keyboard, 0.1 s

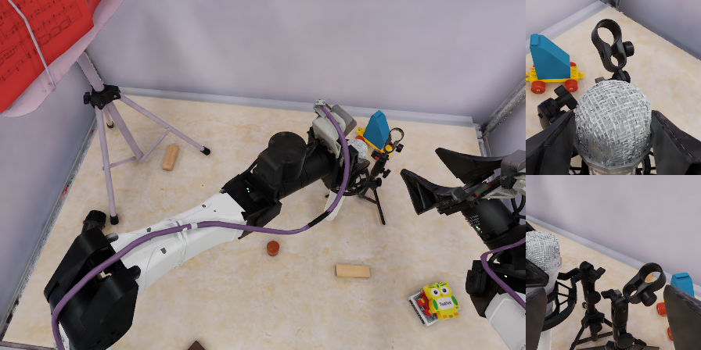R 289 503 310, -52 -20 83, 85 1 53, 82. L 178 543 355, 85 7 52, 53 -15 -84, 51. Camera 797, 0 87 49, 100 0 0

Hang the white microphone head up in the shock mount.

L> x18
